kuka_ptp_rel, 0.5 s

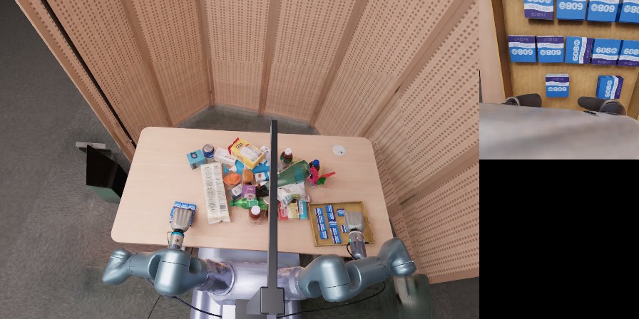R joints 18 -81 -8 -82 -59 71 -28, 311 -465 67, 0 0 -100, 99 17 1, 43, tips -28 92 115, -46 131 134, -46 75 91, -54 66 72, -70 68 55. L joints -5 -95 3 -90 75 81 55, 273 314 69, 20 -1 -98, 97 -9 20, 32, tips -5 94 118, 12 125 139, 18 75 88, 38 80 89, 57 85 83. Camera -96 35 1308, 51 3 -86, 7 -100 1

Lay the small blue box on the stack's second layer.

R: PTP_REL {A1 -0.74, A2 -6.38, A3 -0.24, A4 9.43, A5 -0.82, A6 -1.28, A7 2.92}
R: GRIP(50.1)
L: PTP_REL {A1 0.07, A2 -3.80, A3 0.19, A4 7.12, A5 0.35, A6 -0.68, A7 -3.31}
L: GRIP(11.4)
